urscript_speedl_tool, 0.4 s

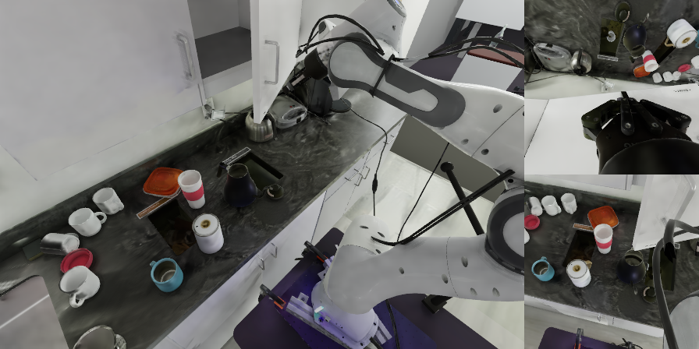R 77 377 714, -55 74 39, -58 0 -82, 0. Camera 862, 0 73 68, 100 0 0

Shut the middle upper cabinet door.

speedl(in_tool([0.000, 0.000, -0.001, -0.01, 0.00, 0.00]), a=5)
rq_move(255)
